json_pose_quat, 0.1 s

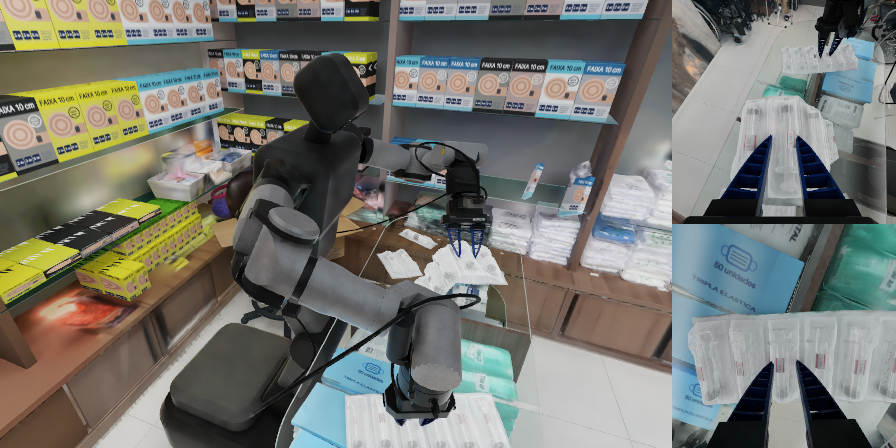R 368 -395 18, -7 20 -98, 94 35 1, 29. L 422 -7 183, 20 -64 -74, -95 -32 1, 32. Camera 378 -844 693, -31 82 -48, 94 35 0
{"right": {"position": [0.368, -0.395, 0.018], "rotation": [0.083, -0.566, -0.818, -0.062], "gripper": 0.029}, "left": {"position": [0.422, -0.007, 0.183], "rotation": [0.217, 0.758, -0.543, 0.290], "gripper": 0.032}}

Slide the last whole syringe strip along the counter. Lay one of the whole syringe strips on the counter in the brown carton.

{"right": {"gripper": 0.000}, "left": {"position": [0.417, -0.004, 0.225], "rotation": [0.212, 0.759, -0.537, 0.300], "gripper": 0.000}}
